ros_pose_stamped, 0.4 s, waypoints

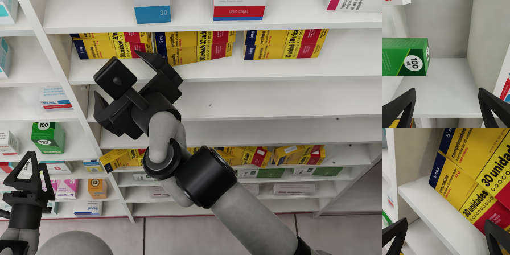R 393 170 153, 79 53 -32, 61 -73 30, 87. L 340 369 -89, 100 -9 1, -1 1 100, 70. Camera 16 70 810, 40 -1 -92, -3 -100 0
right_pose: {position: {x: 0.3930, y: 0.1700, z: 0.1534}, orientation: {x: -0.729, y: -0.357, z: -0.579, w: 0.079}}
right_gripper: {position: 0.0874}
left_pose: {position: {x: 0.3405, y: 0.3689, z: -0.0895}, orientation: {x: 0.519, y: 0.476, z: 0.478, w: 0.525}}
left_gripper: {position: 0.0697}

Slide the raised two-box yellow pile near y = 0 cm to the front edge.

right_pose: {position: {x: 0.3654, y: 0.1629, z: 0.1525}, orientation: {x: -0.715, y: -0.385, z: -0.575, w: 0.102}}
right_gripper: {position: 0.0884}
left_pose: {position: {x: 0.3405, y: 0.3689, z: -0.0894}, orientation: {x: 0.519, y: 0.476, z: 0.478, w: 0.525}}
left_gripper: {position: 0.0691}
